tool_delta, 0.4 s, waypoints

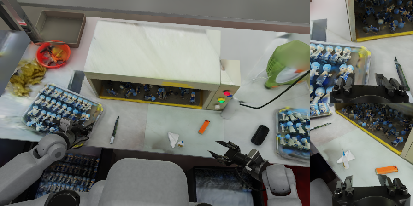R 273 1002 211, -54 67 51, 68 0 73, 55. L -306 1043 337, 18 79 59, 96 0 -29, 44. Camera 1124, 1 92 39, 100 -1 0

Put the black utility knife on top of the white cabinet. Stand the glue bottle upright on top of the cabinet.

R521452559519495482499 L495604507495446511499
